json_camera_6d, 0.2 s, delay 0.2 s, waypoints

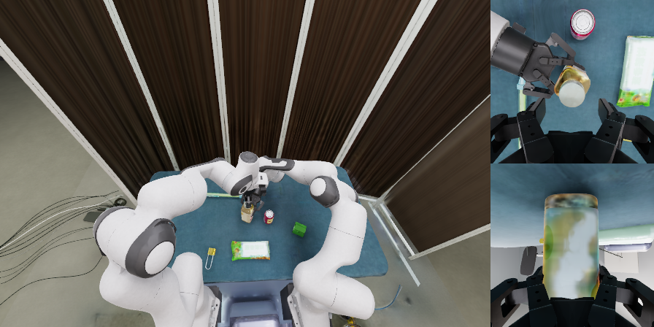R 13 274 1124, -42 87 -27, 89 35 -28, 50. L 12 184 1014, -1 64 77, 6 77 -64, 64. Camera 1128, 0 -63 -77
{"right": {"position": [0.013, 0.274, 1.124], "rotation": [0.152, 0.359, 0.921, 0.892, 0.350, -0.284], "gripper": 0.050}, "left": {"position": [0.012, 0.184, 1.014], "rotation": [0.998, -0.043, 0.046, 0.062, 0.769, -0.636], "gripper": 0.064}}

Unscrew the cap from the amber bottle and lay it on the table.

{"right": {"position": [0.011, 0.275, 1.127], "rotation": [0.154, 0.351, 0.923, 0.894, 0.348, -0.282], "gripper": 0.011}, "left": {"position": [0.012, 0.201, 1.034], "rotation": [0.998, -0.053, 0.042, 0.068, 0.777, -0.626], "gripper": 0.065}}
